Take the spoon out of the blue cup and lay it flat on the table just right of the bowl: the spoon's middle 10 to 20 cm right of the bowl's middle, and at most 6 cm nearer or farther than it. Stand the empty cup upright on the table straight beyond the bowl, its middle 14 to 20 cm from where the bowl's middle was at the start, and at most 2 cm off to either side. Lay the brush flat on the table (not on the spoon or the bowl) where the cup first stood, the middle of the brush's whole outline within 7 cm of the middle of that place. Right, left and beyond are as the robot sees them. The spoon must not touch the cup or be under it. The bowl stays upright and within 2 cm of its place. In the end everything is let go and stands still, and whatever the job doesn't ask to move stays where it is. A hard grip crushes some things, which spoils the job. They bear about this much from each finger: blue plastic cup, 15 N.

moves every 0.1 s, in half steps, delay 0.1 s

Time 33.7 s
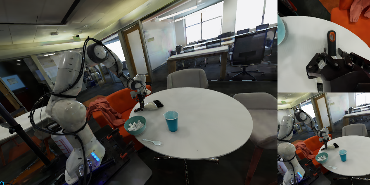C522 R472636471476597496483500599056e431491408

R496500495
R496500495
hold
hold
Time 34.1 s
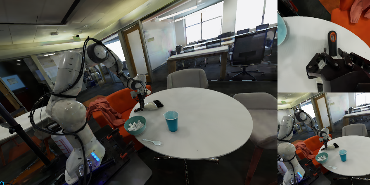C522 R472636470475597496482500598056e431491407

R496500502
R498500503
hold
hold
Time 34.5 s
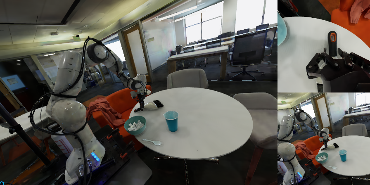C522 R472636470474597496482500598056e431491407

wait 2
R507472500
R514444499499502502500
R532408484500506504500
R547378467499510506500
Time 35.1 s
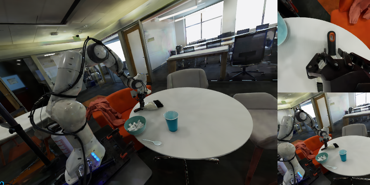C522 R473633471473596496483499598056e431490406

R564374428497518512532
R574380399497524517532
R583402372497530521529
R587420361498532524519
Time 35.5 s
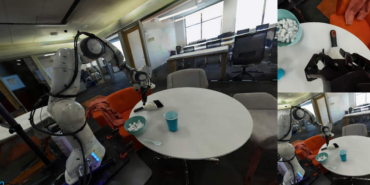C522 R483616462466594498492499600074e433484398

R590436356499534525509
R591444358501534526500
R591448361502534524500
R594450365503534523500
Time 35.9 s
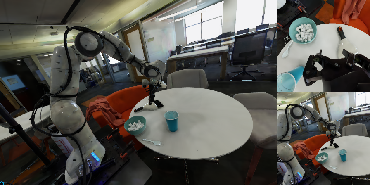C522 R497606439453588505509499600088e439482388

R599456368503532523500
R603464370503532523500
R608474368503532523500
R611482368503534523500
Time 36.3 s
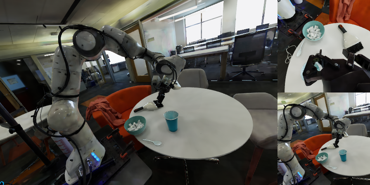C522 R512597417445581517527498596088e447484380

R613494367503534523500
R617502364503534523500
R616524371505532524500
R613544376507532525500
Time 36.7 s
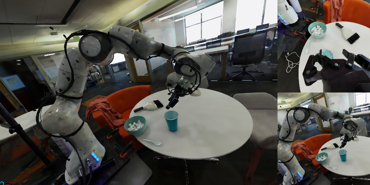C522 R527594396440573532545497589088e459493371

R595572400507530525500
R576592424507526525500
R543606465507522527500
R516610496509518528500
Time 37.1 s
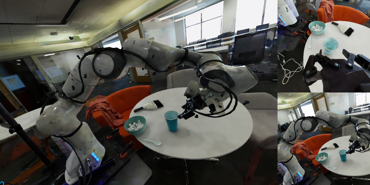C522 R538602379438563548558495581088e472512359

R496596519506512526500
R486578529505508524500
R492544523498504515500
R501520514494504510500
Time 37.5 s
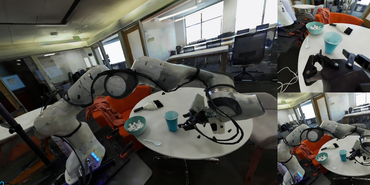C522 R536617381434549557563495577088e478528354

R508502507490504506500
R511494502491504504500
R509496501491504504500
R506500501490504506500
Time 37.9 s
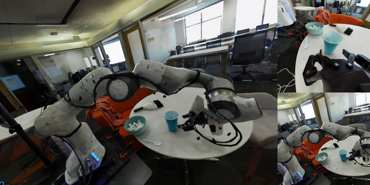C522 R536617381434549557563496578088e478530354

R504502500491504504500
R502506501494502503500
R500506500
R498506499
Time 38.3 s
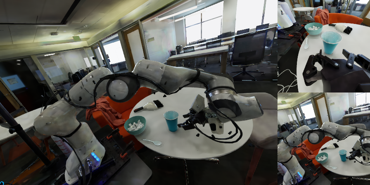C522 R537617382434549557565500576088e478531354

R498504499
hold
hold
hold
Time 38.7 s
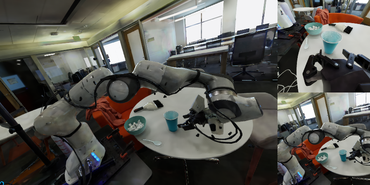C522 R537617382434549556565500576088e478531354

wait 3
R488510509
R478518522
R465528533
R456534540
R450532538
R449526537
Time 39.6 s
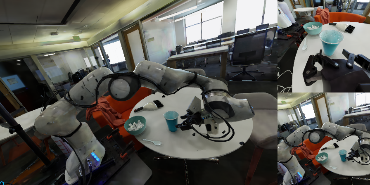C522 R534622386432549555564502577088e478530357

R450518531503502495500
R452514528503502495500
R464504519503504495500
R475496511506504494500
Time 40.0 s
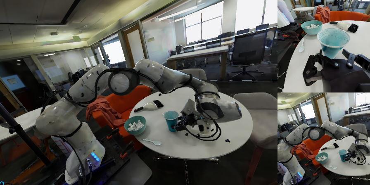C522 R527627392431549554563503578088e477526361

R484492504506504494500
R490490501506504494500
R492494502504504493490
R494496503504504493490
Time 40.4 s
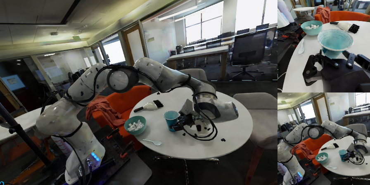C522 R527627392432549554563503578086e476524362

R491496504504504498493
R486498504
R486494504
R490488501
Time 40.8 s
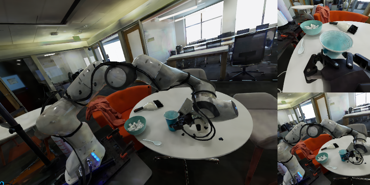C522 R526625392434550555564500577078e476521362

R495480501
R500472500
R502454501
R501440498
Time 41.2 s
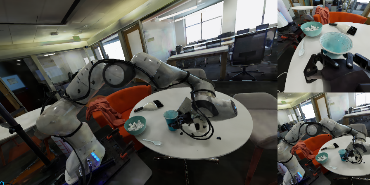C522 R526623392434550556565499576078e475518362

R499434497
R496432495
R492452493497500505500
R491472492496500507500
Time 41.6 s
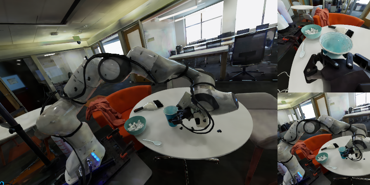C522 R527613393436551557565496576078e473513362

R490488490495498509500
R492498491495498509500
R492500491495498509500
R493500492495498509500
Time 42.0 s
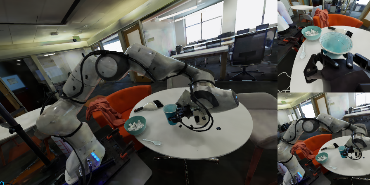C522 R527612393436551558565496576078e472511362

R496500491493498508500
R499504490494498506500
R504504493
R506506497
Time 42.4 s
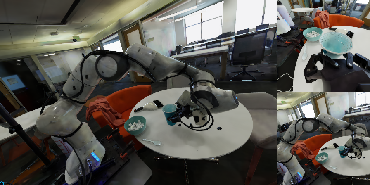C522 R525611392434550557565500576078e472511362

R507506500
R505506499
R504504500
hold
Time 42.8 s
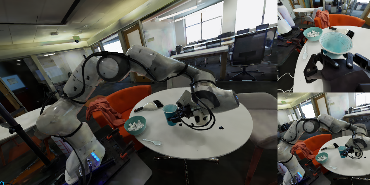C522 R526612392433550556564501576078e473512362

hold
hold
hold
hold
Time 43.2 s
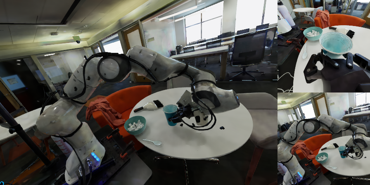C522 R526612392433550555564501577078e473513362

R481502521501492498500
R462506543501484498500
R433512577501472498500
R409518602503462499500
R391520617504458498500
R387522620503456495500
